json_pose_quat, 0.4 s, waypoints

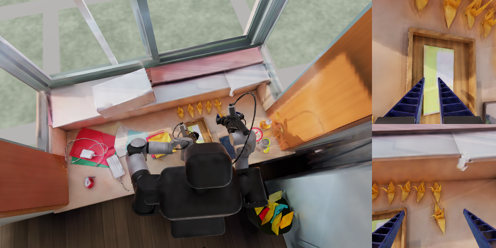R 437 -235 195, 80 9 -60, 12 -99 1, 103. L 355 -10 45, 56 -14 -82, 26 -90 34, 25. Camera 0 49 1330, 32 -2 -95, -8 -100 -1
{"right": {"position": [0.437, -0.235, 0.195], "rotation": [0.024, -0.892, -0.057, -0.448], "gripper": 0.103}, "left": {"position": [0.355, -0.010, 0.045], "rotation": [0.128, 0.937, 0.177, 0.273], "gripper": 0.025}}

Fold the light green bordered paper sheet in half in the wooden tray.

{"left": {"position": [0.329, -0.008, 0.117], "rotation": [0.128, 0.936, 0.179, 0.275], "gripper": 0.065}}
